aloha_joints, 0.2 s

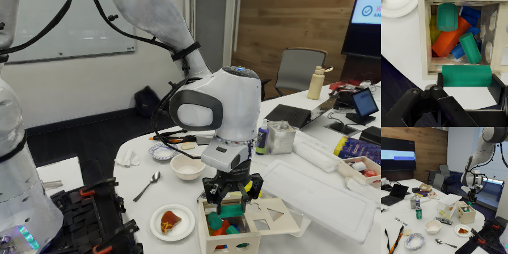R joints 20 23 -41 -140 31 155 68, 438 -207 208, 0 -3 -100, 91 -42 1, 59. Camera 137 -514 651, 46 76 -45, 86 -51 0
[0.357, 0.405, -0.713, -2.437, 0.533, 2.706, 1.189, 0.67]

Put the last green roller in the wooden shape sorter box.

[0.351, 0.395, -0.708, -2.430, 0.558, 2.676, 1.165, 0.21]
